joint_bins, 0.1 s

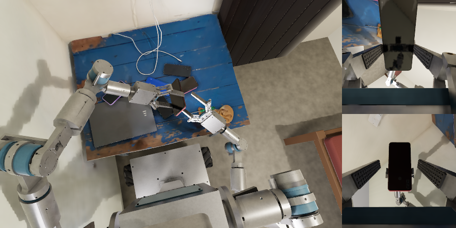R joints 82 -98 -73 -92 109 65 19, 449 -145 311, 69 65 32, -24 62 -75, 91. L joints -45 103 72 -72 124 64 -4, 443 -111 338, -14 -78 -61, 24 -62 75, 75. Camera 178 -27 1209, 24 -5 -97, -22 -98 0

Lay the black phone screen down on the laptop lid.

128 128 128 128 128 128 128 255 126 129 128 128 129 128 126 178
